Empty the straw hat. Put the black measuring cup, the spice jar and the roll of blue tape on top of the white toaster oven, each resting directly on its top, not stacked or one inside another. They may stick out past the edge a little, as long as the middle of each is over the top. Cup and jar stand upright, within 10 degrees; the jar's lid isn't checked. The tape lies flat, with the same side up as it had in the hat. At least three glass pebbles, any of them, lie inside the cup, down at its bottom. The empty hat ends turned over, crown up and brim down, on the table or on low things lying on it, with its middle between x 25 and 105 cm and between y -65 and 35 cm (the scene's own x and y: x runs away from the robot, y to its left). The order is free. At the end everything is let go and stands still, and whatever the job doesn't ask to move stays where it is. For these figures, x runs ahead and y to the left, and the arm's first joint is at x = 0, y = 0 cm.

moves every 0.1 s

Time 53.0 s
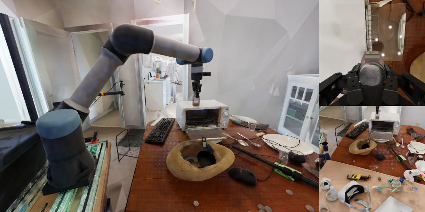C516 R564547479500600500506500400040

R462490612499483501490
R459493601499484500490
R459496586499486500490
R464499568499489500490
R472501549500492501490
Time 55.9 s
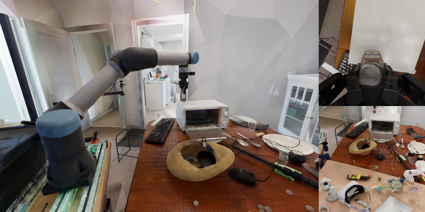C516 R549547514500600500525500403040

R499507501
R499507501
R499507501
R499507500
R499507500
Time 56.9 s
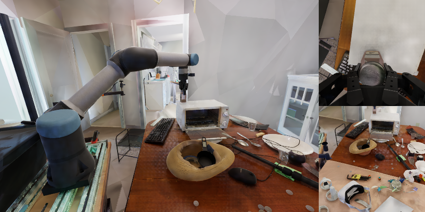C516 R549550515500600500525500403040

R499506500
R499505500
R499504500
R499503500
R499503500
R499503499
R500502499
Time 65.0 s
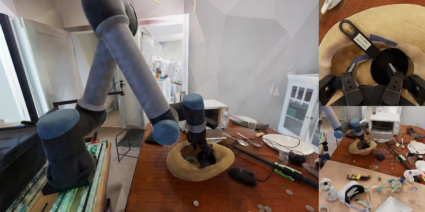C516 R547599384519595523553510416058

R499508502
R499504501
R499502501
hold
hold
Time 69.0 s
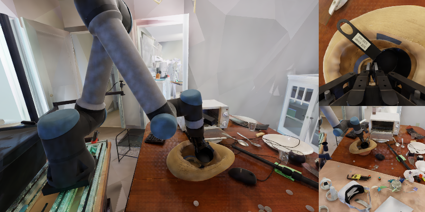C516 R544594386518595524553511416006

R496474507
R496474507
R497476506
R498476506
R500475506
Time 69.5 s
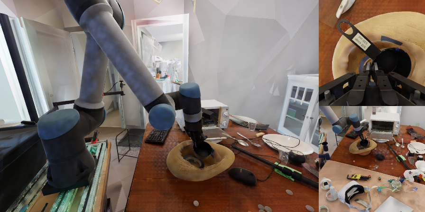C516 R543588388517596524553511416006

R501474507
R502473507
R502478506
R502484504
R502489503
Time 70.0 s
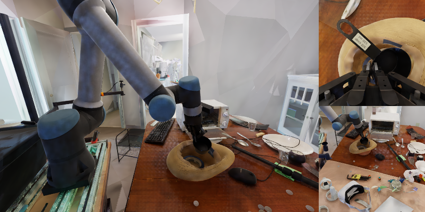C516 R542582389517596524553511416006

R502493502
R502495502
R502495501
R502496501
R502497501
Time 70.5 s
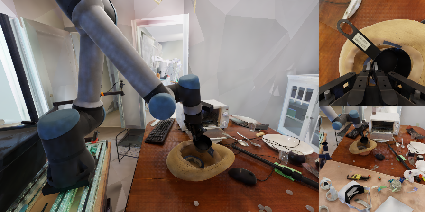C516 R543581390518595524553511416006

R501498500
hold
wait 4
R502501501499499500494
R509499505499498500494
R518497512497496500494
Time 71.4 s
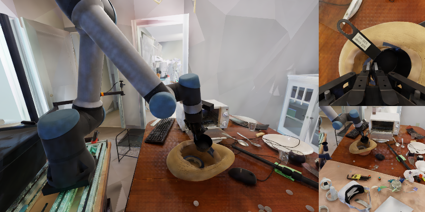C516 R544580390519595523554510416006

R530495522496493501494
R541492533495491501494
R551489546493488502494
R559486559492486502494
R563483573491484502494
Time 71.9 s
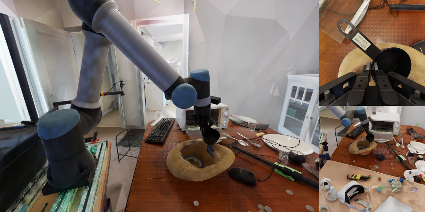C516 R557576400516597519562505422006

R564481586490482501494
R561478599489481501494
R555477611488480500494
R547475621488479500494
R532482596490484500494
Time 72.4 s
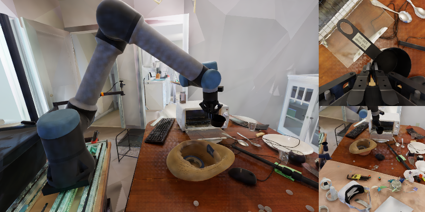C516 R575568430513598511576497435006

R524482601490484500494
R515482605490484499494
R507480614490482499494
R499479620489482498494
R490479619490482498494
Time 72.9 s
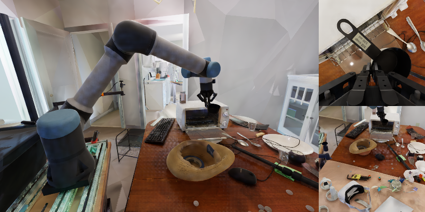C516 R580562458514599504585491448006

R483481612490483498494
R478484601491484498494
R476487587492486498494
R477491570494489498494
R481495550496492499494
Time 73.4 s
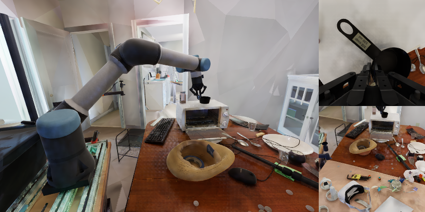C516 R575555491517599498592483465006

R487499532497495499494
R492502518498497500494
R495504509
R497505504
R498506502
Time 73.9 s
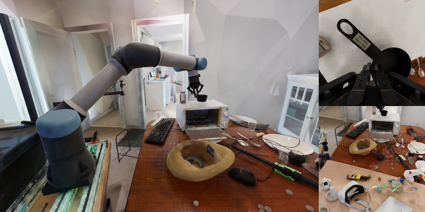C516 R572553497518598497593482468006

R498506501
R499506501
R499505501
R500503500
hold
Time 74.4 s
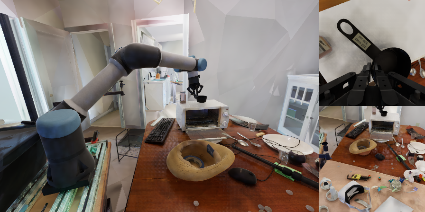C516 R572555497517598496593483469006

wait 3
R500501500
R500504500
R500506500
R500508500
R500509499
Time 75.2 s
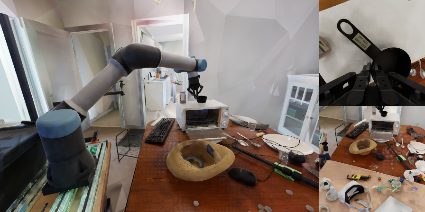C516 R572556497517598496593482469006

R499510499
R499510499
R499510499
R499509499
R499508499
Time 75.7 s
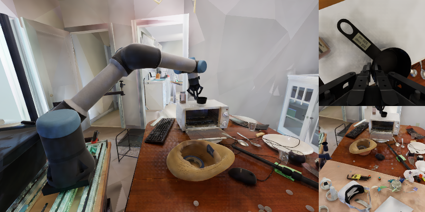C516 R572558497517598496593482469006

R499508499
R499508499
R499507499
R499507499
R499507499
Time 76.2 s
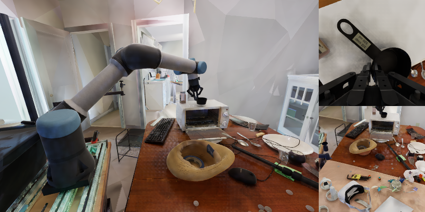C516 R572559497518598496593482469006

R500507499
R500507499
R500507499
R499507499
R499507499
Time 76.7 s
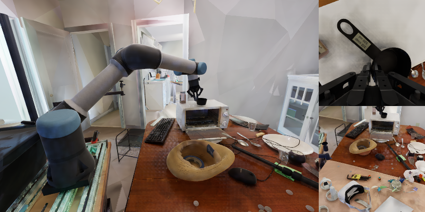C516 R572560497518598496593482469006

R499507499
R499506499
R499505499
R499504499
R499503499
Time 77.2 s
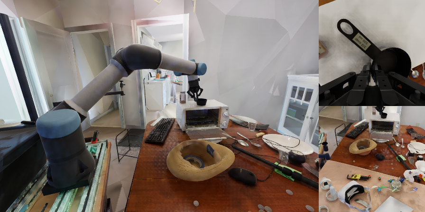C516 R572561497517598496593482469006

R499503499
R500502499
hold
hold
hold
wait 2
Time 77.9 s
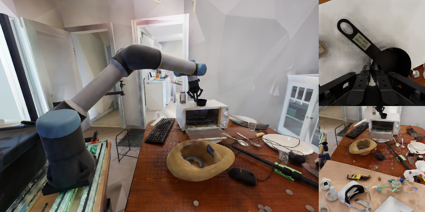C516 R572562497517598496593482469006

R500499500500500500529
R500498500500500500529
R500497500500500500529
R500497500500500500529
R501491500500500500516
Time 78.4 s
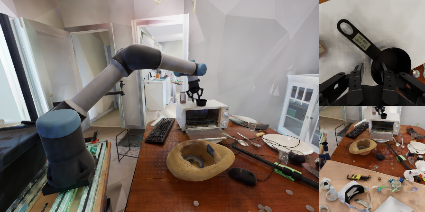C516 R572562497517598496593483469034

R501485501
R501479501
R501475501
R501472501
R501470501
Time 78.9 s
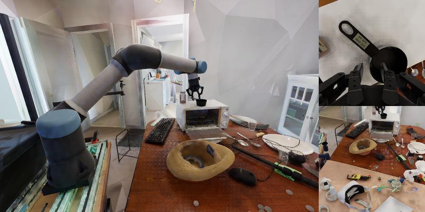C516 R572558497516599495594483469034

R501468501
R500467501
R500472500
R500477500
R500483501
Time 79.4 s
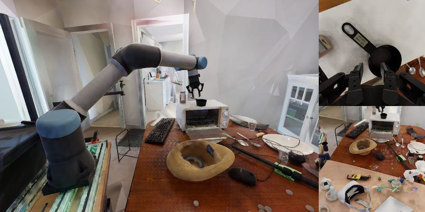C516 R572552497516599495594483469034

R501486501
R501488501
R501489501
R501491501
R500493500
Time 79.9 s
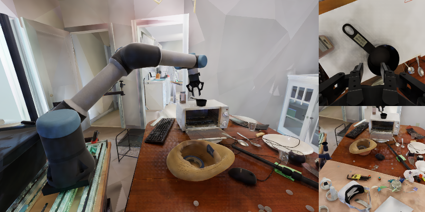C516 R572550497517599496594483469034

R500496500
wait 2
R500502500
R500503500
R500503500
R500503500
R500503500
R500503500
R500503500
R500503500
R501504496
R506509484500502501500
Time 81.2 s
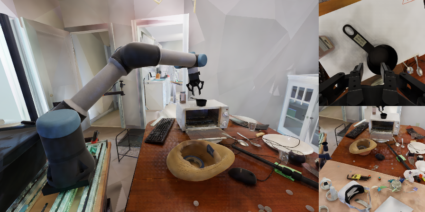C516 R572549497517598496593482469034

R513515466500505501500
R521522443500507502500
R526528419500510503500
R527534396499513503500
R523540375499515504500
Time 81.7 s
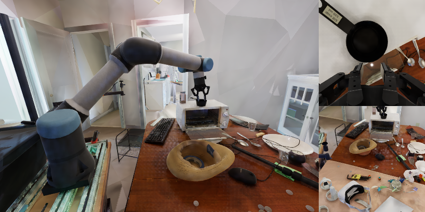C516 R578557479514599494591485461034

R516531398500512503500
R508535386500514503500
R498538376500515504500
R496530400500512503500
R486534386500514504500
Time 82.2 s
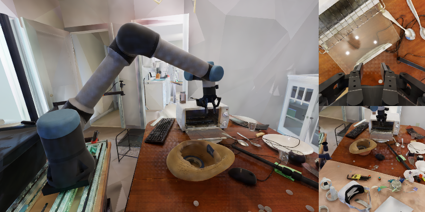C516 R581570444509599492585488449034

R474538378501515504500
R476529402501512503500
R464533394501514503500
R452534392501515503500
R440536388501516504500
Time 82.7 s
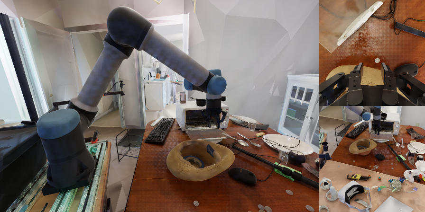C516 R573581411503600491577492437034

R450528412501513503500
R444526418501513503500
R443524427501512503500
R442522433502511503500
R446518443501510502500
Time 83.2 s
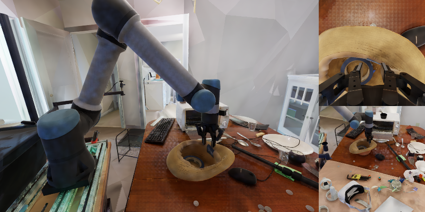C516 R556590386498600492568496427034

R457513458501508501500
R471507473501505501500
R483503485501503500500
R491500492
R496498496
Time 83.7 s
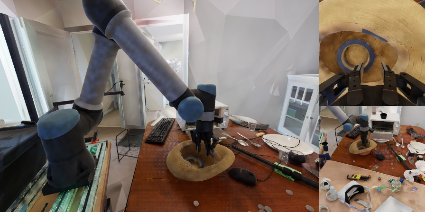C516 R547593378496600493564497423034

R498498498
R499497499
R500497500
R500498500
hold
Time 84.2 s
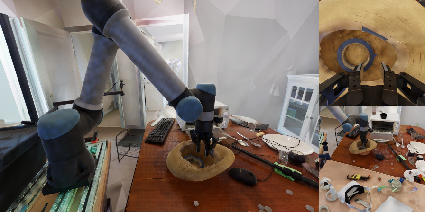C516 R547593377497600494564497423034

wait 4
R501514500
R500545498500502500500
R497574497500503501500
R494582496500504501500
R493567497500503501500
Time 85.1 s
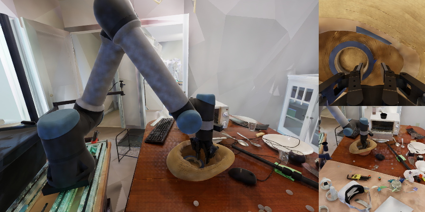C516 R547605377497600494562497422034

R493546498
R495527499
R496515499
R497509500
R498506500
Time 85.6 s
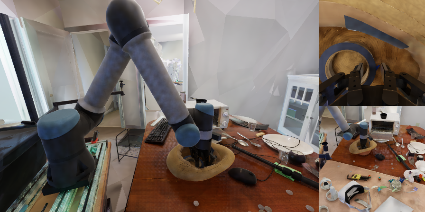C516 R546614376497600494561497421034

R499503500
hold
hold
R500498500
R501497500
R501497500
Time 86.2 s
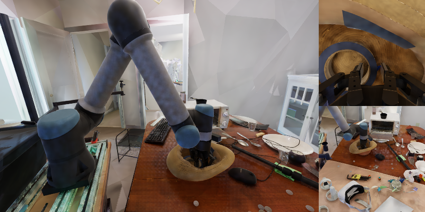C516 R545615376496600494561498421034

R501497500
R502497500
R502497500
R502498500
R501499500
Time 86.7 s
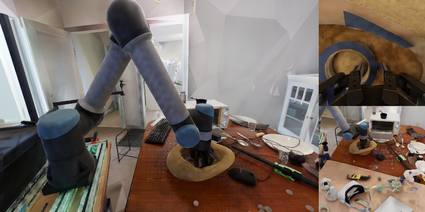C516 R545615376496600494561498421034

hold
hold
hold
R500500500500500500466
R500500500500500500466
R500500500500500500466
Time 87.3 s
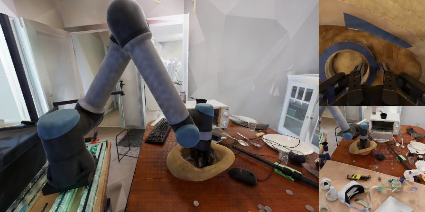C516 R546614376496600494561497421027

hold
R500500500500500500481
R500500500500500500481
R500500500500500500481
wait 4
R501495501
R502489502
R503483503
R504479503
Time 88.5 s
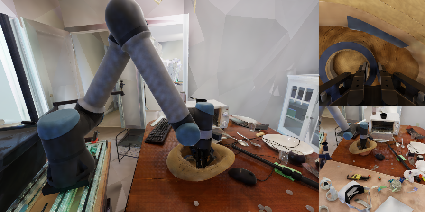C516 R546612376496600494561497421019

R504476504
R504475504
R503478504
R503478505
R502478506
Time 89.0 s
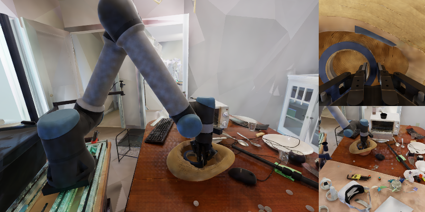C516 R547606377496600494561497421019

R502477506
R502476507
R501475507
R501475507
R501475507
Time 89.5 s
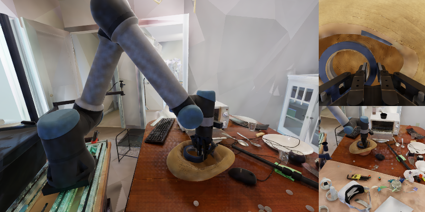C516 R547599379496600494561497421019

R501475507
R501480506
R501480506
R501480506
R501478506
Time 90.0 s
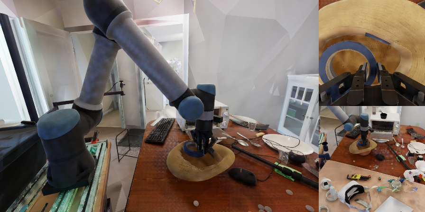C516 R548593380496600494561497421019

R501476507
R501475507
R501477507
R501483506
R501489504
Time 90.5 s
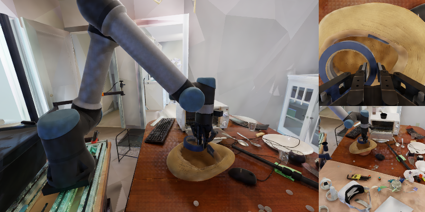C516 R548587381496600494561497421019

R501493503
R500496502
R500498502
R500498502
R500499502
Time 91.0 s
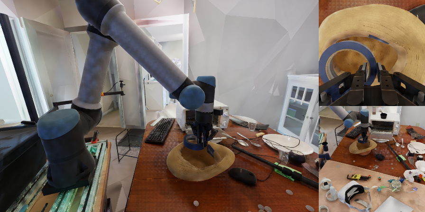C516 R548585382496600494561497421019

hold
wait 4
R503499503
R512495513500498500490
R524489529500497499490
R537482550500494499490
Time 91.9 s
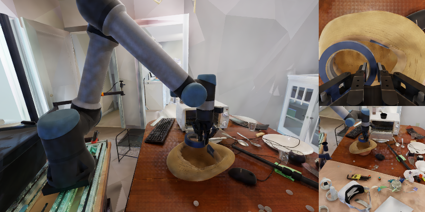C516 R551583385497600494562497422019

R548475573500492498490
R554467597500490498490
R554461618500488498490
R540469597500490499490
R535466610500490498490
